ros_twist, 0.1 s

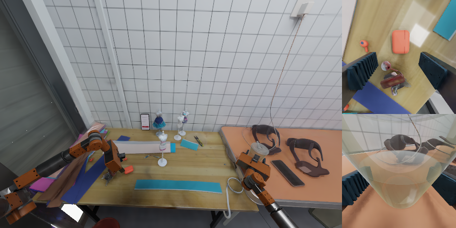R 547 -572 84, 73 -66 -18, -67 -74 0, 87. L 474 297 74, 10 -18 -98, -88 -47 0, 66. Base. Camera 56 -1 739, 83 0 -56, 0 -100 2

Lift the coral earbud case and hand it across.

right_twist: {linear: {x: -0.058, y: 0.048, z: 0.030}, angular: {x: 0.00, y: 0.00, z: 0.00}}
right_gripper: {position: 0.088}
left_twist: {linear: {x: 0.011, y: -0.020, z: -0.099}, angular: {x: 0.00, y: 0.00, z: 0.00}}
left_gripper: {position: 0.065}
cmd_vel: {linear: {x: 0.000, y: 0.000}, angular: {z: 0.00}}
